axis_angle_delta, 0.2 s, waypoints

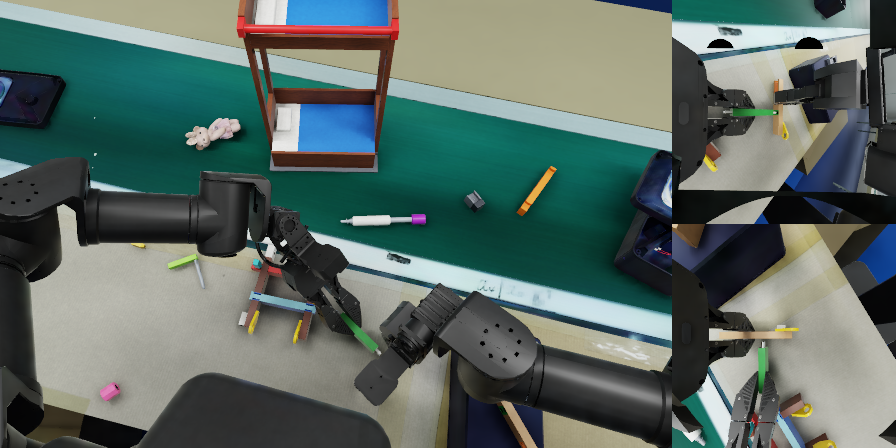R 272 -125 29, 0 0 -100, 50 87 0, 14. L 288 -30 33, -35 -61 -71, -87 50 0, 14. Camera 126 -43 881, 38 10 -92, 25 -97 0

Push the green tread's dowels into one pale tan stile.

right position: 0.2 0.4 0.2; rotation: -0.27 0.85 0.46 0.1; gripper: 0.0
left position: 0.0 0.0 0.0; gripper: 0.0
